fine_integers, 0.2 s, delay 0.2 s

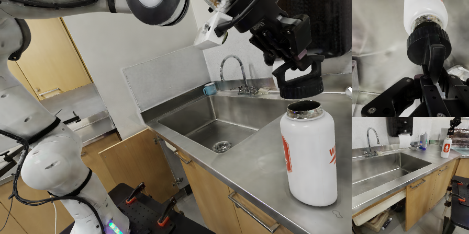R 325 -529 320, 35 -36 -87, 73 69 0, 17. Camera -67 -581 400, 65 69 -31, 61 -72 -32
32463,-52904,32043,10497,24275,-2753,1707

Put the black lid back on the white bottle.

32632,-52910,31148,10509,24312,-2797,20
